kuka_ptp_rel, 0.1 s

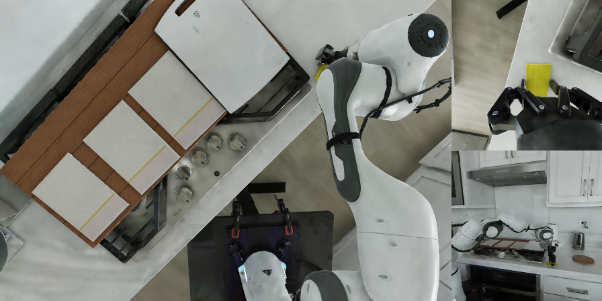R joints -21 42 9 -73 -7 115 17, 723 -188 5, 0 0 -100, 48 88 0, 67. Camera 620 157 759, -16 -4 -99, -5 -100 4

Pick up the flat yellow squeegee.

PTP_REL {A1 -0.02, A2 -0.12, A3 0.02, A4 -0.15, A5 -0.05, A6 0.01, A7 0.01}
GRIP(65.6)
